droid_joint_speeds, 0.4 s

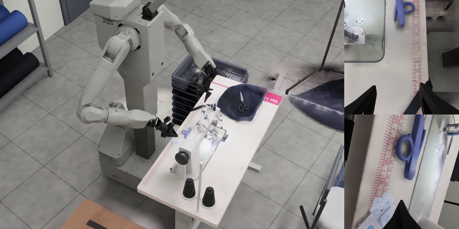R joints 16 -49 41 108 54 -19 11, 364 -164 35, 70 34 -63, 59 24 77, 0. L joints 6 46 -35 -110 -7 28 62, 408 117 146, 1 -57 -82, -100 0 -1, 50. Torso joints -170. Base. Camera 1236 -1839 2166, -33 61 -72, 88 48 0

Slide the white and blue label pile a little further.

[0.00, 0.01, 0.00, -0.07, -0.01, 0.01, -0.03, 1.00, 0.00, 0.00, 0.00, 0.00, 0.00, 0.00, 0.00, 0.44, 0.000, 0.000, 0.000, 0.000]
